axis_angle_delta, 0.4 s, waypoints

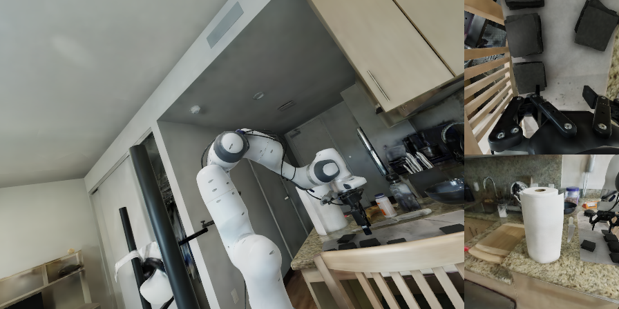R 480 -7 46, 0 0 -100, 85 52 0, 75. Camera -203 -599 346, 41 89 22, 87 -31 -38

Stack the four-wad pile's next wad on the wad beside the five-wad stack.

position: -0.6 9.6 -0.4; rotation: 0.02 0.04 -1.00 6.9; gripper: 7.4
